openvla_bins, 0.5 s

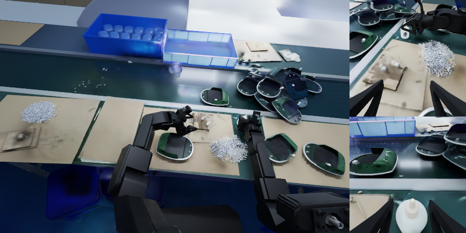R 400 5 890, 7 -60 80, 99 11 0, 49. L 92 32 772, 87 9 49, 23 81 -55, 69. Camera 775, 5 -57 -82

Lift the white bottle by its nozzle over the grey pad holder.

128 128 128 128 129 127 128 128 128 128 128 128 128 179
